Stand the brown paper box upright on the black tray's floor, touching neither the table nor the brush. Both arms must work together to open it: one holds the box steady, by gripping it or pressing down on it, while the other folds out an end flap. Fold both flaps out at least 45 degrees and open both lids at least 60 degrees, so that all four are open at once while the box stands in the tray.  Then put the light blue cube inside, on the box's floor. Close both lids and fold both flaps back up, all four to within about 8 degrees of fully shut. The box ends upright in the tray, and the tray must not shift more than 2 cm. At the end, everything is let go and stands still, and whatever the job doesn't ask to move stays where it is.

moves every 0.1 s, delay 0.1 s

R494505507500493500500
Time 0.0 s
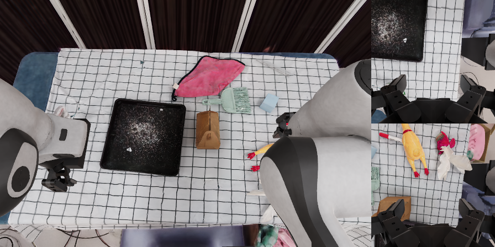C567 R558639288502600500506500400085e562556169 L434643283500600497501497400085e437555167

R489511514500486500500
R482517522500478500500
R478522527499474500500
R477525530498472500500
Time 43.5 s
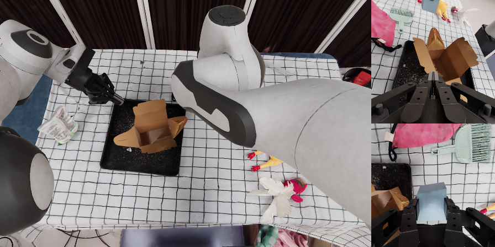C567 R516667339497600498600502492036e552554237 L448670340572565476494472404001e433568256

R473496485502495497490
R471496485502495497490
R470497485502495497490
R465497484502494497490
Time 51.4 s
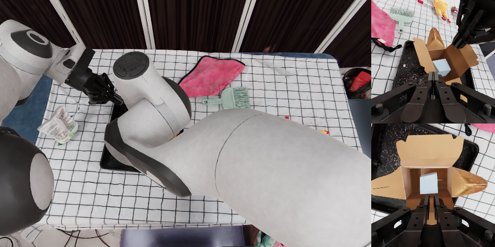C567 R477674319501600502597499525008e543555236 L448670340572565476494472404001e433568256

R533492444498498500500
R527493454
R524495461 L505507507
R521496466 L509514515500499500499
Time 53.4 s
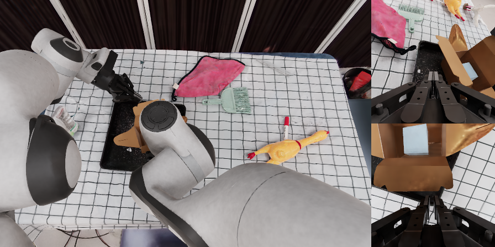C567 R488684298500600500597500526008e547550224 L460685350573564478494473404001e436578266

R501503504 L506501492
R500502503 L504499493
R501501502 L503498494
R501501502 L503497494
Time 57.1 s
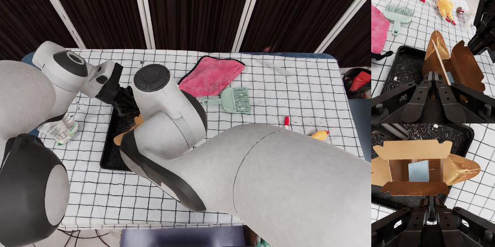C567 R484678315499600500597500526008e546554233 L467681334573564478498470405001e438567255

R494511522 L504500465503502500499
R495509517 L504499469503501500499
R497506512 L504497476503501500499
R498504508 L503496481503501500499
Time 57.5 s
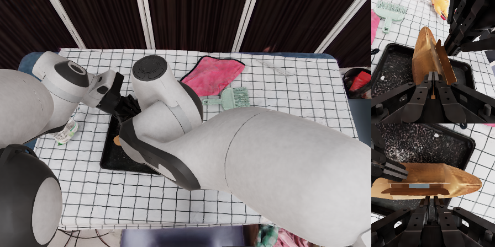C567 R482680321499600499597501526008e544556239 L467683327573565478498470405001e439564252

R499503505 L503495485503502499499
R500503504 L503495487503502499499
R503494499 L495491491503502499499
R505486495 L487485494
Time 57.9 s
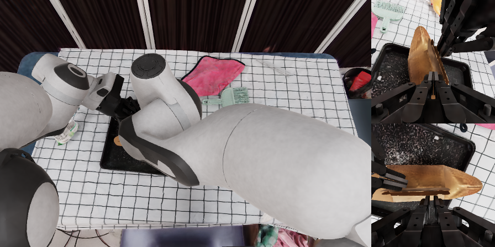C567 R482680322500600500596500526008e544557240 L468682326573565478498470405001e438563250

R509481494499503500539 L474482495503500500499
R512477493498507501539 L462480494504498500499
R514478495496514502536 L453485487506496500517
R515482497495520504527 L449490479508494499517
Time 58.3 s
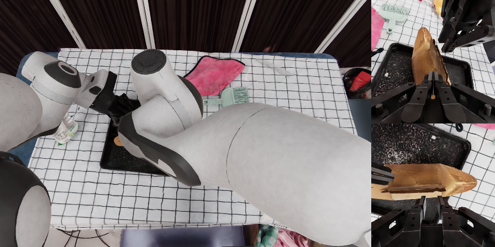C567 R484677322501600498597500524025e545556239 L462679328573566482501473404002e437561248

R511487497496518503517 L461494477507496499515
R510491498496520504508 L464499474508495499507
R509492498495523504500 L466502473510493500500
R510492499493526504500 L463506472511491500500
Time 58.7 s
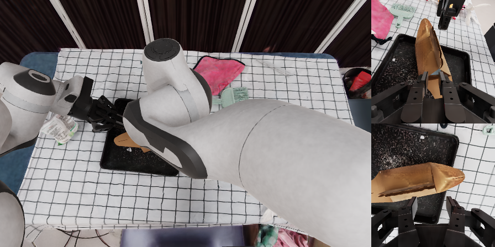C567 R488675323497600494600503508047e546555238 L449678324574566492507480402018e432558243

R511490501493528505500 L460507470512490499500
R512490502493529505500 L459506468513489498500
R511490502493529505500 L459506469513489498500
R511491502493529505500 L466504472512491499500
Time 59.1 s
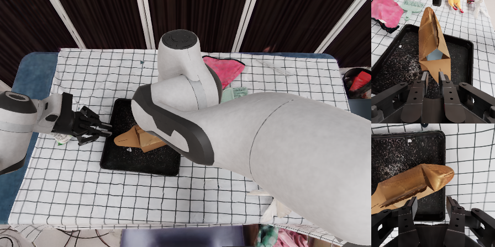C567 R491673325491599489598507482047e548555238 L436682318574566507518490402018e429556238

R510491501492529505500 L473503476510493499500
R510491501492529505500 L486500484507496499500
R510490502492529505500 L496498490505498499500
R510490502493529505500 L501497494503500500500
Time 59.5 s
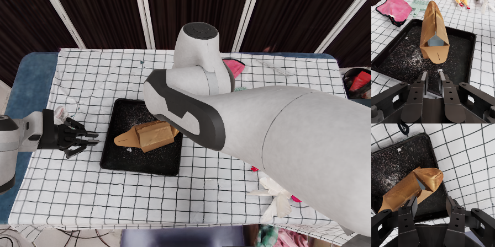C567 R495672327483597485590508456047e549555239 L427683313574565517525497403018e426554234

R509490502493529505500 L503496496
R509490501492530505500 L503497496
R510490501492530504500 L503497495
R510489501492529504500 L503498495
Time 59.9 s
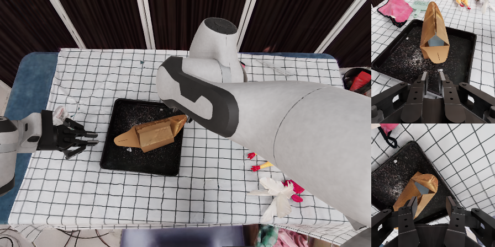C567 R499671329475595484574508433047e551555240 L427683312574565518526498403018e426554234

R510489501492529505500 L502498496
R507490499495522504500 L501499498
R506490498495520504500
R506491497495519503500
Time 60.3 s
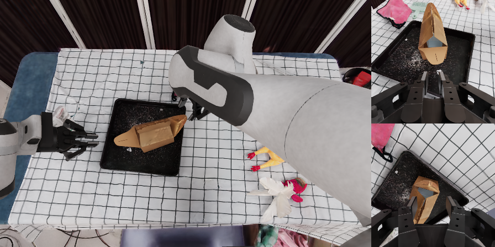C567 R502670332468593484556505417047e552555240 L427682311574564519525500403018e426553232

R506491496495519503500
R507491496495520503500
R508491496495520503500
R508491495495521503500
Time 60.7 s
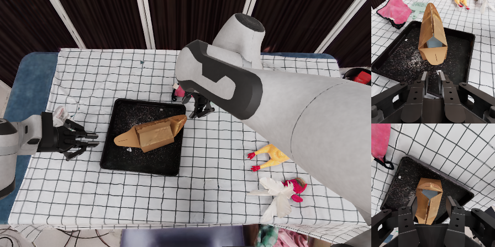C567 R504669334463592486542503409047e553555240 L428682311574565519525500403018e426553232

R506492494496516503500
R504493492498511502500
R502494491499507501500
R500495491500505501500
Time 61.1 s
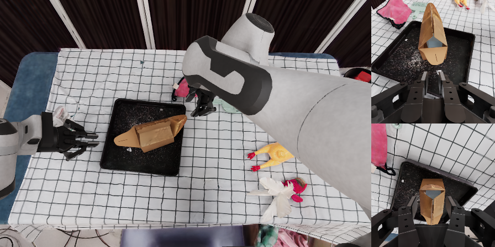C567 R506668335460591487531500405047e554555239 L428682311574564519525500403018e426553232

R500495491500504501500
R500495491500504501500
R500496492500503501500
R500497495
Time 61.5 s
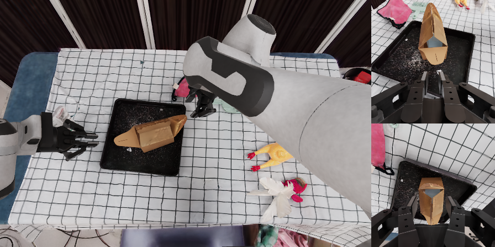C567 R505668333459590487529499404047e554554238 L427682311574564519525500403018e426553232

R500498498
hold
R500502502
R499502502
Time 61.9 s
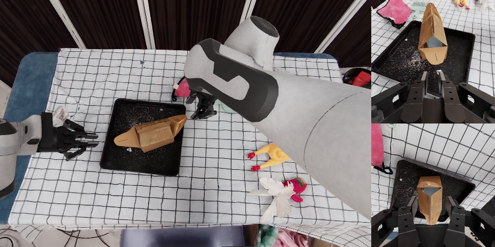C567 R506667332459590488527500404047e554553236 L427682311574564519525500403018e426553232

R499502502
R499501502
R499501502
R499501502
R499501502
R499501502
R499501502
R499501502
R499501502
R499501502
R499501502
R500501502
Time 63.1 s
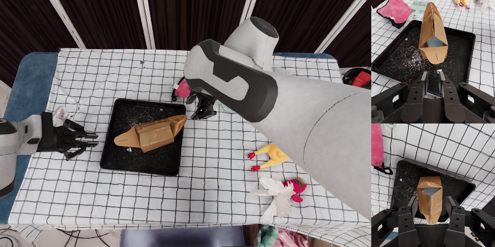C567 R506667332459590488527500404047e554553236 L427683311574565519525500403018e426553232

hold
hold
hold
hold
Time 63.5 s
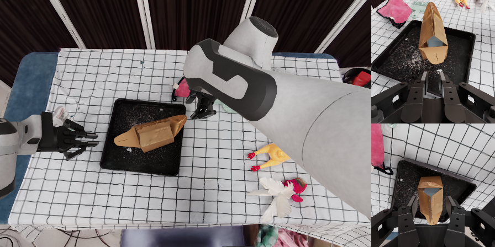C567 R506667332459590488527500404047e554554237 L427683311574565519525500403018e426553232

hold
R503510502500499500471 L505508499500499500500
R506521505500498500471 L509516499500497500500
R509534508500497500474 L515526499500496500500
R511544510500496500484 L520534500501495500500
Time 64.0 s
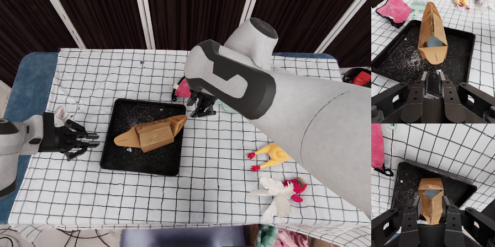C567 R506670333459590488528500404029e554554238 L428684311574564519525499403018e426554234

R509536509500497500494 L516530499501496501500
R502537507 L519529501501497501500
R496537505 L521527505501497502500
R490534502 L521523506501498502500
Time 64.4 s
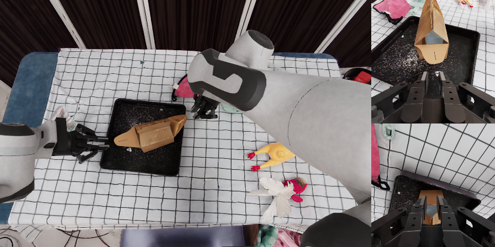C567 R509682335460590487530499405018e554558246 L434692311575563520528498404018e427556239

R487532499 L519520506501498502500
R487522498 L514514505501498503500
R488513498 L509508505501498503500
R489501499 L505499505502498503500
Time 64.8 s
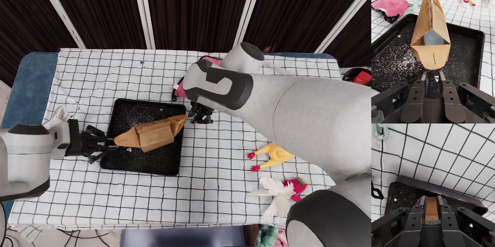C567 R507691334459590486530499405018e553561251 L440697312575563520528498404018e428558243

R489493499 L504493505502498502500
R486485498 L506482505502498502500
R484479495 L509472506502498502500
R480475491 L515466506501498502500
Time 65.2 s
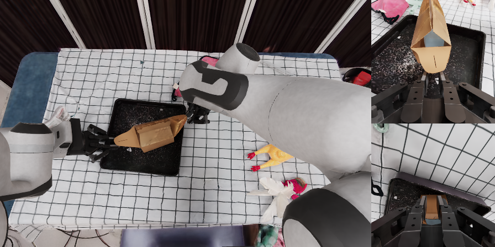C567 R504690335459590487531500405018e552562251 L441696313575563520527499404018e429558242

R477472488 L520464505500497502500
R476475486 L525468502499498503500
R476478484 L527474499498498503500
R477484483 L529481498498498503500
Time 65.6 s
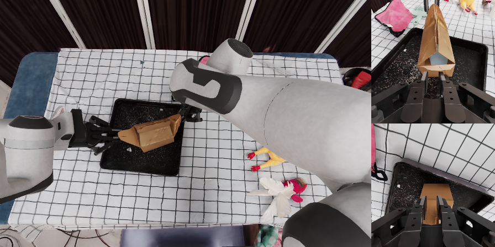C567 R497685334459590488532502405018e551560249 L446687318575562522528501404018e431555236

R479488483 L529486499498498503500
R481492484 L527492499498497502500
R484494485 L525496500499497502500
R487495487 L520499500499496501500
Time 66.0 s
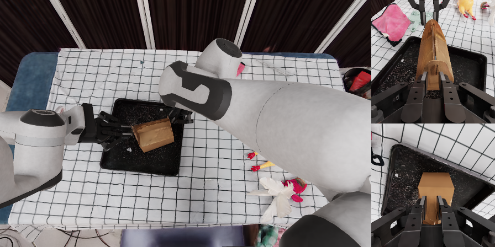C567 R491683332458590487532501405018e549560247 L454683319575563520526500403018e432553233

R490496489 L516500500499496501500
R492497491 L512501500499495501500
R493498492 L509502500499495502500
R495498493 L507502499499496502500
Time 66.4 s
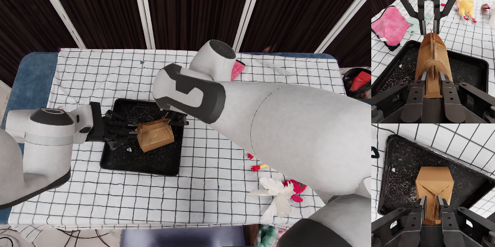C567 R487683330459590486532500405018e548560247 L459683320575563520526500403018e434553233

R495498492 L507502498499496502500
R504495495 L497498494499497501500
R514491498 L487493491499497501500
R525481501499501499533 L476482488499497501533
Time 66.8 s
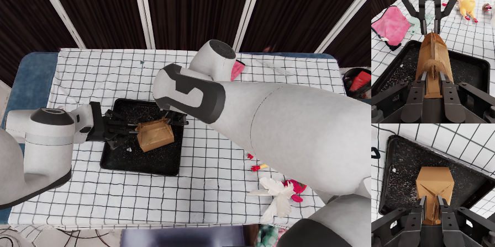C567 R487683330459590487532501405018e549559247 L459683320575563521527501404018e434553233

R535472504499500499533 L466471484499497501533
R539458504499500499530 L462456481499497500530
R538447504500499499521 L463444480499497499522
R531449502500498499512 L472446480499497499514
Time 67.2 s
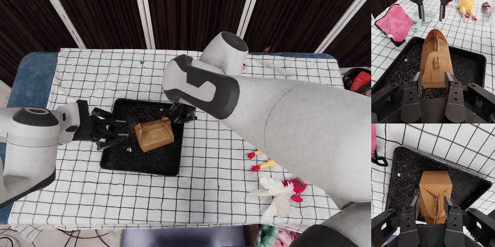C567 R493678332458590487530500404039e550558245 L451679319573565521527501404037e432552229

R525454499500497498500 L480452481499497499506
R517471495499497498500 L491469483
R512485494499498498500 L498483485
R509494493498499498500 L502493487
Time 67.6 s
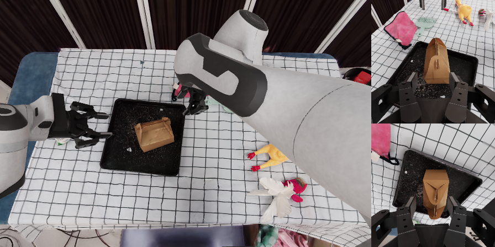C567 R499665335458590488530502405051e553554238 L442665317573565523528502404051e430549217

R509498494498499498500 L502498488
R509498494498499498500 L502499490
R509498494498499498500 L501497492
R508498495 L501496495
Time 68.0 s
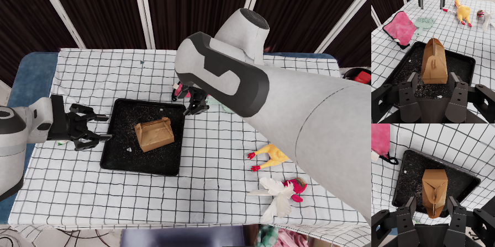C567 R500664334458590487531501405051e553554238 L442665315573565522529500404051e429548215

R505497497 L501496497
R502497498 L501497499
R500497498
L501501501
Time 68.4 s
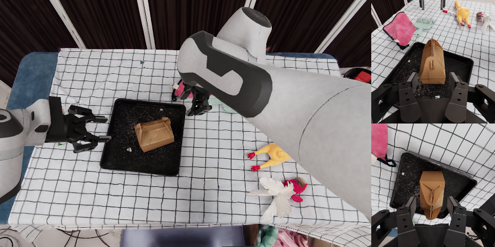C567 R502664333459590486531500405051e553554237 L442663314573564523530500405051e429548212

L501502502
L500502502
R500502499 L499502502
R500502499 L499502502
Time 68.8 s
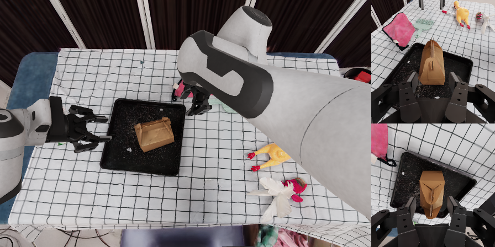C567 R502663333459590486531500405051e553554237 L443663314573564523530500404051e429548212

L498502502
L499502502
L499502502
L499502502
L499502502
L499502502
L499501502
L499501502
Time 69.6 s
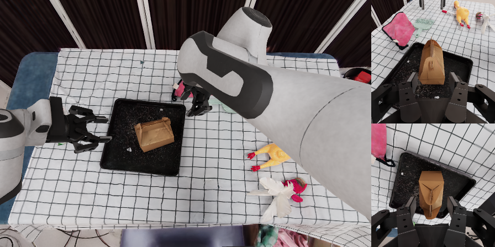C567 R502663333459590486531499405051e553554237 L443664313573564522530499405051e429548212

L499500503
L499500503
L499500502
hold
hold
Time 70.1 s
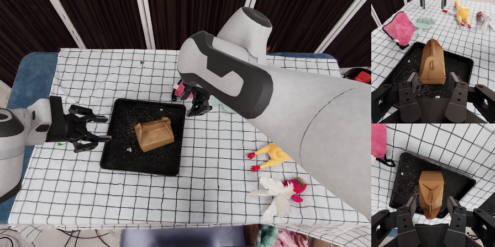C567 R502663333459590486531499405051e553554237 L443664314573564522530499405051e429548213

hold
hold
hold
hold
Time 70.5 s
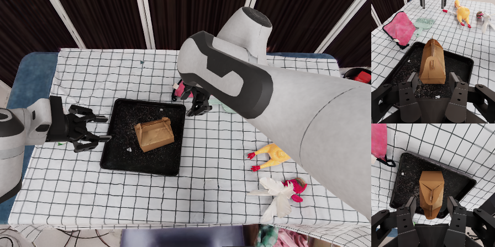C567 R502663333459590486531500405051e553554237 L442664314573564522530499405051e429548213

hold
hold
hold
hold
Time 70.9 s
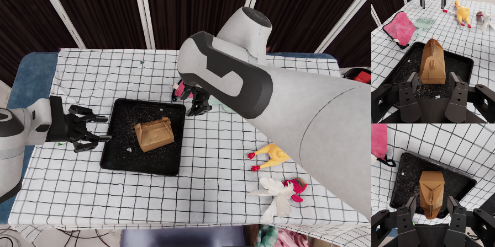C567 R502663333459590486531500405051e553554237 L442664314573564522530499405051e429548213

hold
hold
hold
hold
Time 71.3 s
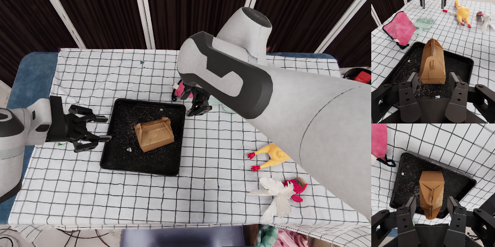C567 R502663333459590486531500405051e553554237 L442664314573564522530499405051e429548213

done
